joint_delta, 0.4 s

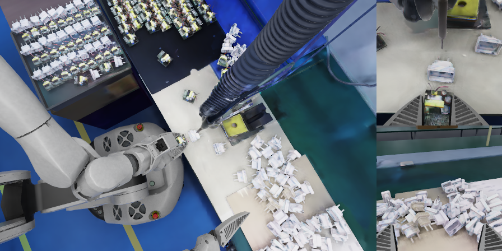R joints -68 1 0 -102 0 -54 -1, 511 -228 133, 90 -1 -44, -1 -100 0, 119. L joints -12 16 132 -96 -159 -24 57, 366 87 24, 52 18 -84, 32 -95 -1, 38. Base. Camera 387 35 710, 3 15 -99, 98 -21 0

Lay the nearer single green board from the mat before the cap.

L505490503510499492496526
